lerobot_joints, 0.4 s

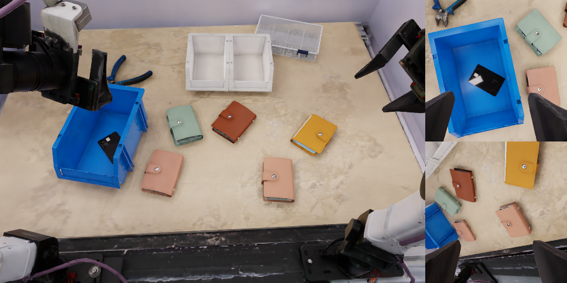R joints -28 85 88 -79 -28 18, 272 -349 243, 40 30 -86, -57 -65 -50, 80. L joints -16 64 66 -44 7 6, 291 207 248, 67 -32 -67, -42 -91 1, 80. Camera -119 -15 702, 53 -2 -85, -4 -100 0
{"right_j1.pos": -28.4, "right_j2.pos": 84.8, "right_j3.pos": 87.8, "right_j4.pos": -78.5, "right_j5.pos": -27.5, "right_j6.pos": 18.0, "right_grip.pos": 95, "left_j1.pos": -15.5, "left_j2.pos": 63.9, "left_j3.pos": 66.2, "left_j4.pos": -43.8, "left_j5.pos": 6.7, "left_j6.pos": 5.8, "left_grip.pos": 96}

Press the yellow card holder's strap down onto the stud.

{"right_j1.pos": -28.4, "right_j2.pos": 84.8, "right_j3.pos": 87.8, "right_j4.pos": -78.5, "right_j5.pos": -27.5, "right_j6.pos": 18.0, "right_grip.pos": 95, "left_j1.pos": -12.6, "left_j2.pos": 63.1, "left_j3.pos": 66.6, "left_j4.pos": -46.6, "left_j5.pos": 9.0, "left_j6.pos": 9.0, "left_grip.pos": 95}
